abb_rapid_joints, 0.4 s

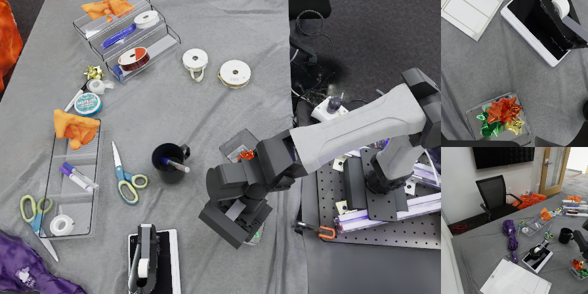R joints 18 103 80 -47 -8 -37, 359 118 142, 27 24 -93, 82 -56 9, 61. Camera 393 339 886, 3 -45 -89, -100 -7 1
MoveAbsJ [18.4,103.2,79.8,-47.1,-8.3,-36.7], vmax, fine, tool0;
g_MoveTo 60.8;

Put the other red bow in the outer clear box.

MoveAbsJ [20.4,104.4,83.1,-48.6,-9.8,-43.5], vmax, fine, tool0;
g_MoveTo 60.5;
